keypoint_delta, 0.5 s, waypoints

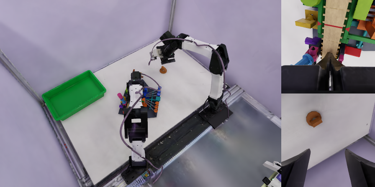R 176 883 894, -28 89 35, -29 -43 86, 73. L -67 944 558, -21 93 30, 97 23 -6, 0. Camera 1055, 0 83 55, 100 0 0

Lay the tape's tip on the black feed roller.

R424583533646479494559557440 L500499501500500502500500502
